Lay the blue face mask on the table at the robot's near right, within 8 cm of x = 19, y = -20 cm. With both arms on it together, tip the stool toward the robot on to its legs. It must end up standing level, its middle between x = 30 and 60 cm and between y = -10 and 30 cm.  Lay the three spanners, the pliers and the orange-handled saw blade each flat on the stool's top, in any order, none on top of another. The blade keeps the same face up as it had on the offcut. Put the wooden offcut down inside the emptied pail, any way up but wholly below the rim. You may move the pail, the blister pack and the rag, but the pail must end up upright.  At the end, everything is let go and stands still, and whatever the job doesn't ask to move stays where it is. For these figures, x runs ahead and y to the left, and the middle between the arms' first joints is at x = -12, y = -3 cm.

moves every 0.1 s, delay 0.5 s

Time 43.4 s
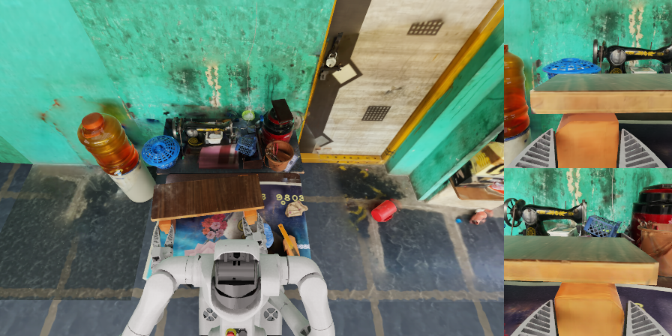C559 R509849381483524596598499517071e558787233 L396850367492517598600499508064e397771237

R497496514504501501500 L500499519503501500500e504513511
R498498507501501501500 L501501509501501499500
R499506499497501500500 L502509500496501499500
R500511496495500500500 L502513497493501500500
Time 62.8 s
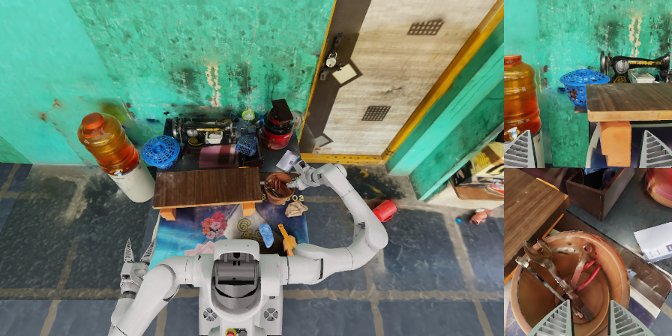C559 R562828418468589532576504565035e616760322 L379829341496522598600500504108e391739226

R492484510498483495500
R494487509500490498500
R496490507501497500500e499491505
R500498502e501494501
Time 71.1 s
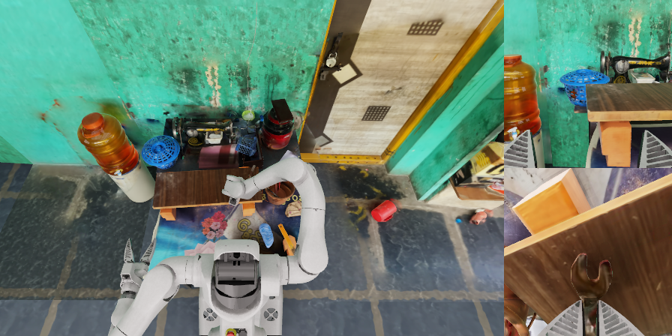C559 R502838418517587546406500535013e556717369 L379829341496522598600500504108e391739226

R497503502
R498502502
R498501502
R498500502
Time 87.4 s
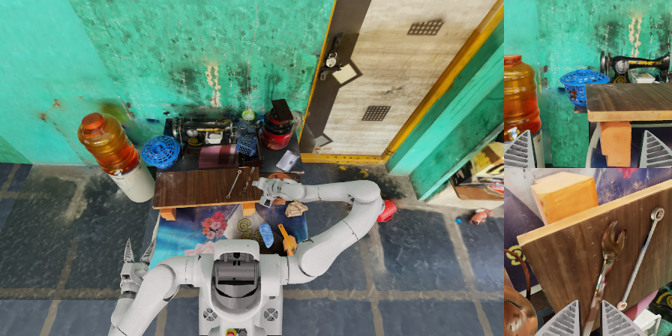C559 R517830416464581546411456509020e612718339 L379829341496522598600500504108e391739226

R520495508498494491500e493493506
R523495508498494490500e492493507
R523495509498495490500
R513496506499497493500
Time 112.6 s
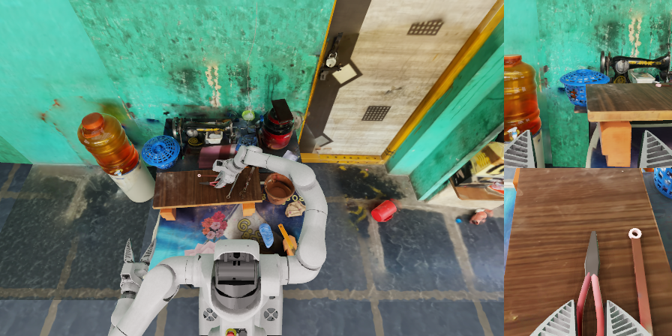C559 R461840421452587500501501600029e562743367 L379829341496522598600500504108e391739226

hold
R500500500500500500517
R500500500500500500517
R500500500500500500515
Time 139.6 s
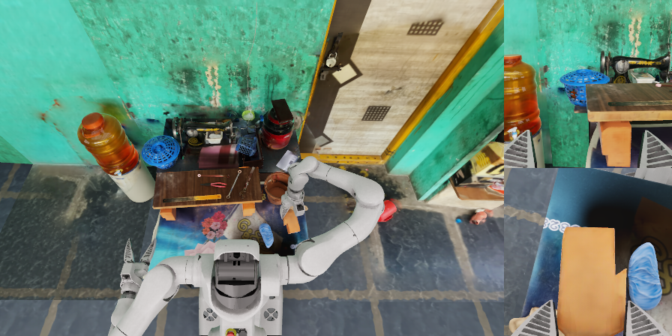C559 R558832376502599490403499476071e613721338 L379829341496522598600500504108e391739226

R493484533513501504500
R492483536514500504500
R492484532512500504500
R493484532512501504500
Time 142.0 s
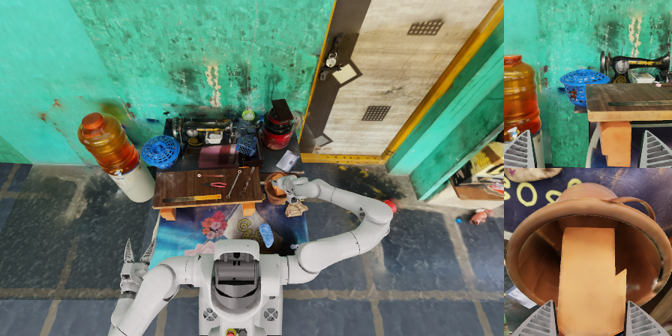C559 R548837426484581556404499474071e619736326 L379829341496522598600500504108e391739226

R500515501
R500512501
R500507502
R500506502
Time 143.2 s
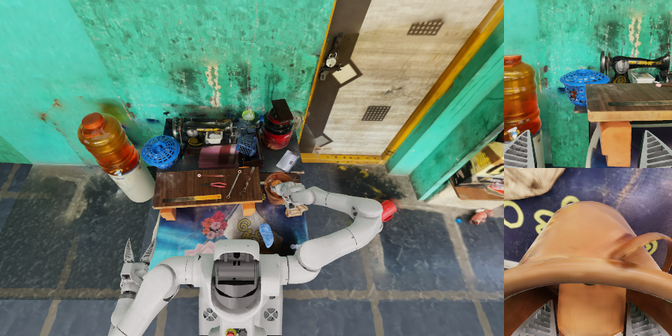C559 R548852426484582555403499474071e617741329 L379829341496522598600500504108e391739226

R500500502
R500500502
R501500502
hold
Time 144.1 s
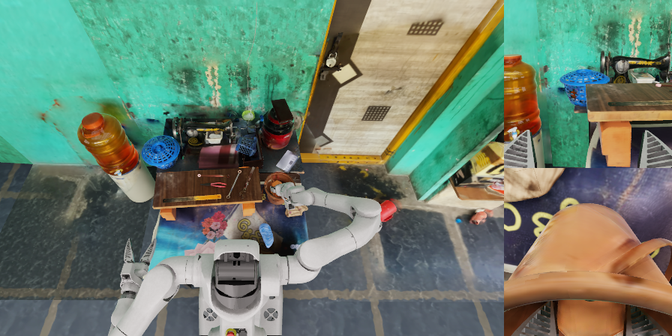C559 R548854426484582556404499474071e617742329 L379829341496522598600500504108e391739226

R500500500500500500508
hold
hold
hold
hold
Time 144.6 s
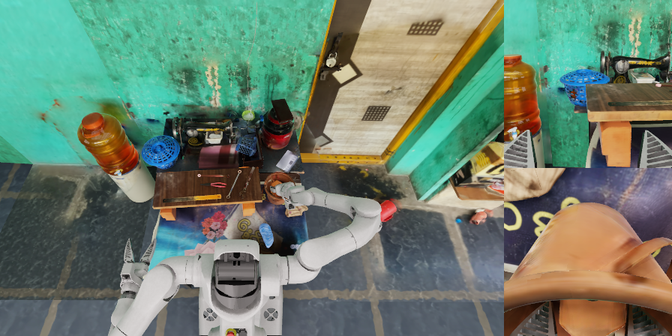C559 R548854427484581556403499474081e617742329 L379829341496522598600500504108e391739226

hold
R499481500
R500462500
R501451502
R502448503
R503448497
R504448492
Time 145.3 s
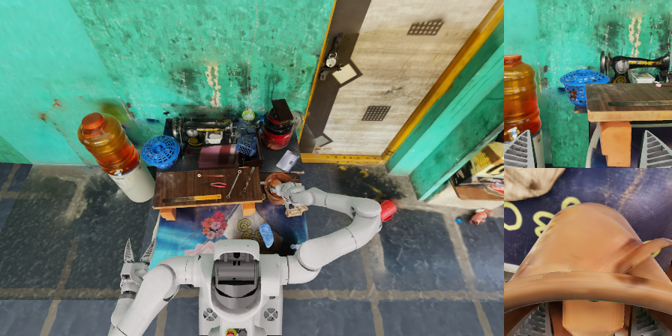C559 R548853426484582555404499474081e617741328 L379829341496522598600500504108e391739226

R505448487
R506448485
R504467492
R502486500
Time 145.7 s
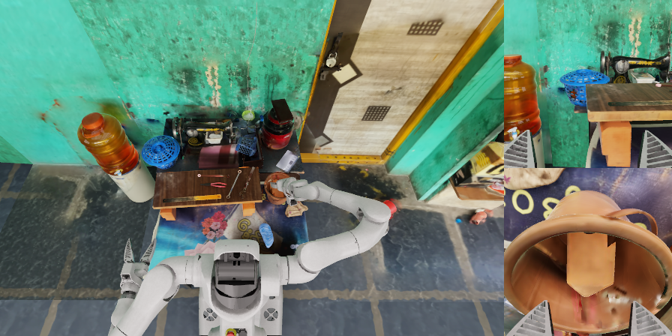C559 R549834424484582555404499474081e620736323 L379829341496522598600500504108e391739226

R501496501
R500497500
hold
hold
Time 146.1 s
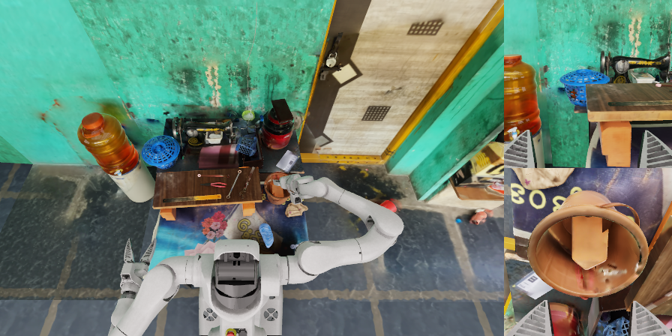C559 R550818419484582555403499474081e622733316 L379829341496522598600500504108e391739226

hold
hold
hold
hold
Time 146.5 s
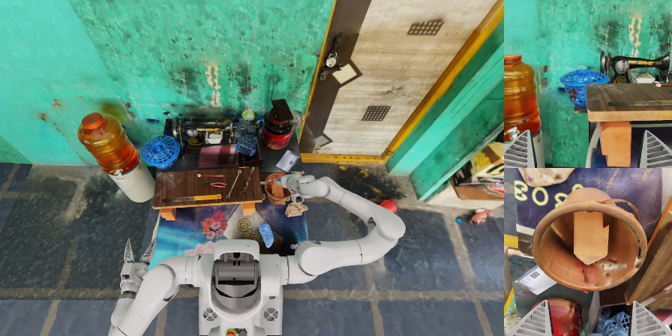C559 R550817419484582556403499474081e623733316 L379829341496522598600500504108e391739226

hold
hold
hold
hold
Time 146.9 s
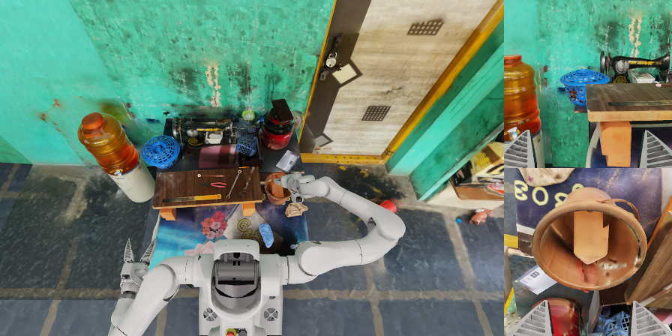C559 R550817419484581556403499474081e623733316 L379829341496522598600500504108e391739226

hold
hold
hold
hold
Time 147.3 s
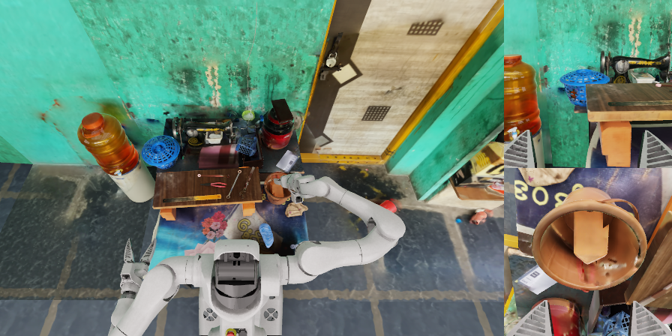C559 R550817419484581556403499474081e623733316 L379829341496522598600500504108e391739226

done
